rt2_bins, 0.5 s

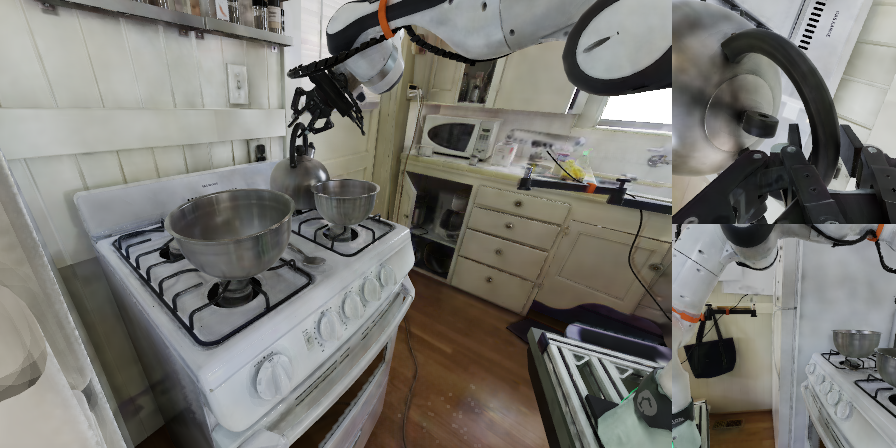R 800 -314 241, 70 5 -71, 70 15 70, 32. Camera 401 392 331, 32 -84 -43, -93 -37 4

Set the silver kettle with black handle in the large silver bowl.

0 129 128 128 129 128 128 255
